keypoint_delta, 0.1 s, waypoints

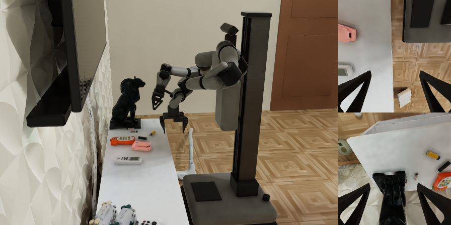R -85 694 2016, -29 96 -3, -1 -3 -100, 89. L 24 697 1635, 2 100 2, 100 -3 9, 89. Camera 823, 0 34 94, 100 0 0

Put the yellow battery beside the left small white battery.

R505512439490498494503500503 L500500501495500499504500500
